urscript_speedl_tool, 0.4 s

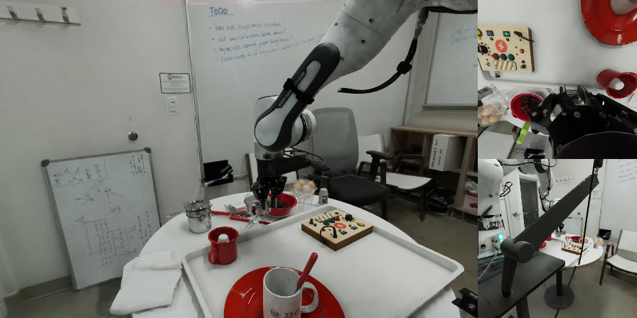R 84 342 687, 1 100 3, -85 3 -52, 31. Camera 480, -1 26 97, 100 4 0

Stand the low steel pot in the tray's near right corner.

speedl(in_tool([0.101, -0.065, -0.006, 0.01, 0.00, 0.35]), a=5)
rq_move(255)
